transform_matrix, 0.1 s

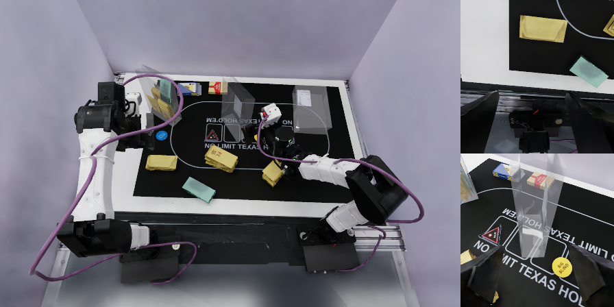R 381 -82 170, 91 38 -16, 39 -92 1, 86. L 266 305 254, 41 0 -91, 0 -100 0, 86. Camera -147 67 933, 48 -6 -88, -8 -100 2
right matrix: 0.139 0.387 0.911 0.381 0.070 -0.922 0.381 -0.082 0.988 0.010 -0.155 0.170; gripper: 0.086
left matrix: 0.912 0.000 0.410 0.266 0.000 -1.000 -0.001 0.305 0.410 0.001 -0.912 0.254; gripper: 0.086

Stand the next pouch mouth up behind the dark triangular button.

right matrix: 0.078 0.393 0.916 0.393 0.035 -0.920 0.391 -0.069 0.996 0.002 -0.086 0.154
